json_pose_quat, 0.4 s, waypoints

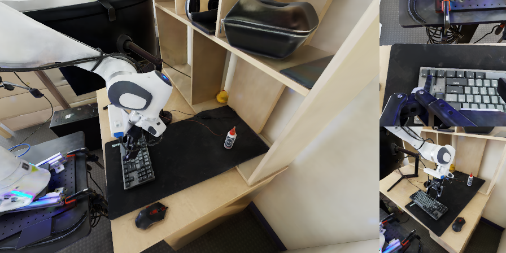R 409 -121 158, -58 5 -81, 9 100 0, 88. Camera 483 -543 672, 32 60 -74, 88 -47 0
{"arm": {"position": [0.409, -0.121, 0.158], "rotation": [0.308, -0.043, -0.950, -0.014], "gripper": 0.088}}

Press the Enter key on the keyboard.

{"arm": {"position": [0.409, -0.122, 0.162], "rotation": [0.307, -0.044, -0.951, -0.015]}}
